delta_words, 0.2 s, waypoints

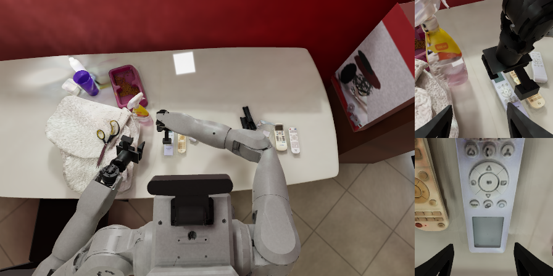R -188 1251 477, 0 98 17, -100 1 -2, 60. L -301 1072 336, 30 50 81, 94 0 -35, 55. Camera 1302, 1 95 31, 100 -1 0

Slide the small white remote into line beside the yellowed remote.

R right 2 up 11 away 2 cw 1 open 1 L left 3 tipaway 0 open 1
